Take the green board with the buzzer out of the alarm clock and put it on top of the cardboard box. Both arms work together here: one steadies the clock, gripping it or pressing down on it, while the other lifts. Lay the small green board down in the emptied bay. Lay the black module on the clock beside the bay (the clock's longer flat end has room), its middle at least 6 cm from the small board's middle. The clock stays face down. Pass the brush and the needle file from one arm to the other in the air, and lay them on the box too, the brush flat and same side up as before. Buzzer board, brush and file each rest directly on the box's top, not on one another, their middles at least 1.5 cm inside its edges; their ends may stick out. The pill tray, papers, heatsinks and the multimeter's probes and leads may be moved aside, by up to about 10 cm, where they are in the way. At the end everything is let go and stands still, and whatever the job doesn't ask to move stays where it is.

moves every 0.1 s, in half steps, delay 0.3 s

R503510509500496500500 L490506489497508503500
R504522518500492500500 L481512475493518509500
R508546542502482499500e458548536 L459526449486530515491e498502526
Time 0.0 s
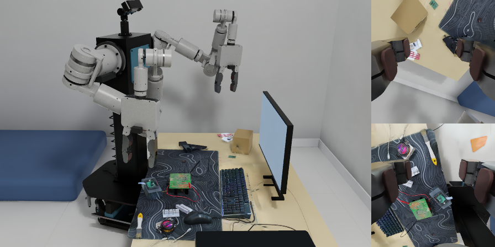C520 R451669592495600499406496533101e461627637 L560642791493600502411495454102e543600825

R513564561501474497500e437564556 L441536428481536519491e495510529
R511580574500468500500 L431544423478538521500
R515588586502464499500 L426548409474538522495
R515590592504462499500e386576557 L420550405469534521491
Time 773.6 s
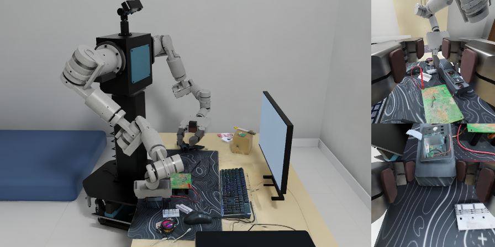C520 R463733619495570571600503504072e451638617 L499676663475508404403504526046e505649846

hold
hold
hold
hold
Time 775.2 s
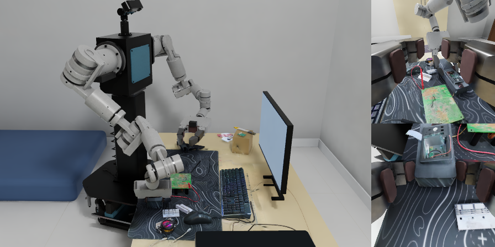C520 R463733619495570571600503504071e451638617 L499676663475508404403504526045e505649846

hold
hold
hold
hold
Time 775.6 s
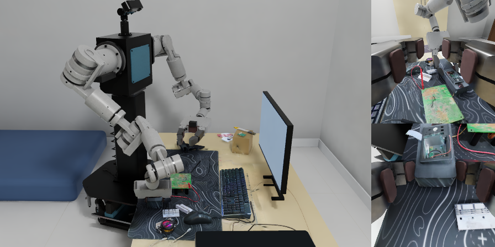C520 R463733619495570571600503504071e451638617 L499676663475508404403504526045e505649846

hold
hold
hold
hold
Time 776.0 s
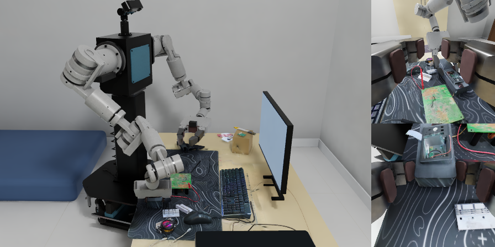C520 R463733619495570571600503504071e451638617 L499676663475508404403504526045e505649846

hold
hold
hold
hold
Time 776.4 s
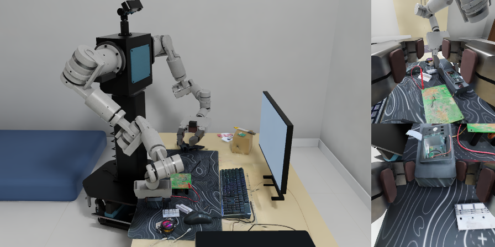C520 R463733619495570571600503504071e451638617 L499676663475508404403504526046e505649846

hold
hold
hold
hold
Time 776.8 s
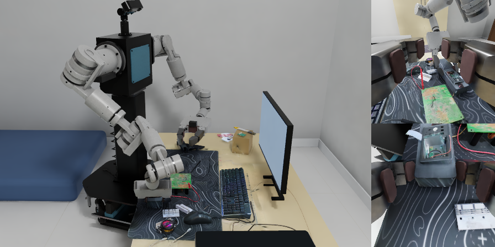C520 R463733619495570571600503504071e451638617 L499676663475508404403504526045e505649846

hold
hold
hold
hold
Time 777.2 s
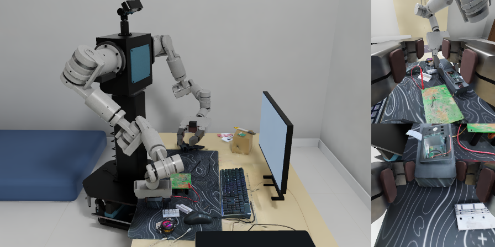C520 R463733619495570571600503504071e451638617 L499676663475508404403504526046e505649846

hold
hold
hold
hold
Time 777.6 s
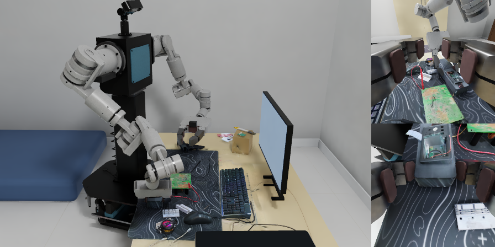C520 R463733619495570571600503504071e451638617 L499676663475508404403504526045e505649846

hold
hold
hold
hold
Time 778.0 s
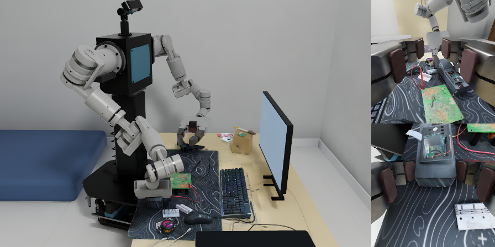C520 R463733619495570571600503504071e451638617 L499676663474508404403504526046e505649846

hold
hold
hold
hold
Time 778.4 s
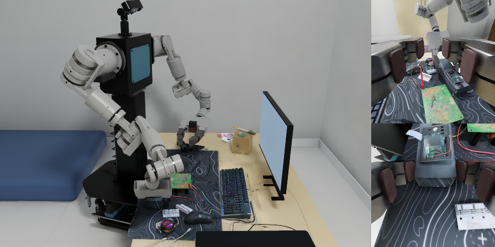C520 R463733619495570571600503504071e451638617 L499676663474508404403504526045e505649846

hold
hold
hold
hold
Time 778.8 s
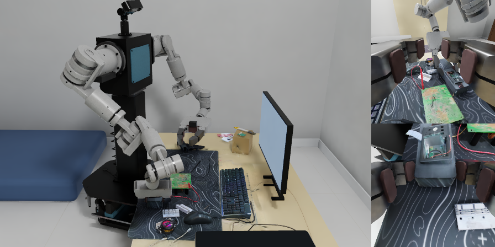C520 R463733619495570571600503504071e451638617 L499676663474508404403504526045e505649846

hold
hold
hold
hold
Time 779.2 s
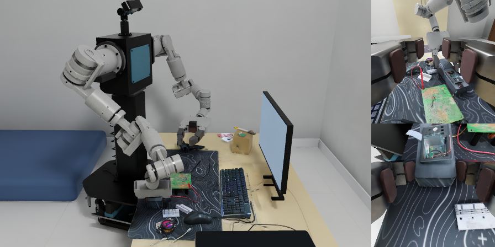C520 R463733619495570571600503504071e451638617 L499676663474508404403504526045e505649846

hold
hold
hold
hold
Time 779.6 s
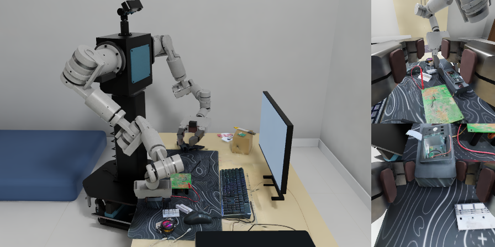C520 R463733619495570571600503504071e451638617 L499676663474508404403504526045e505649846

hold
hold
hold
R499500504
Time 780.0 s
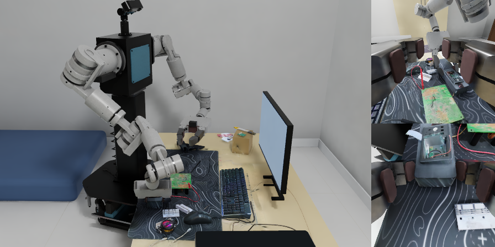C520 R463733619495570571600503504071e451638617 L499676663475508404403504526046e505649846

R498500507500496500500
R498500511
R497500516500494500500
R494500519500492500500
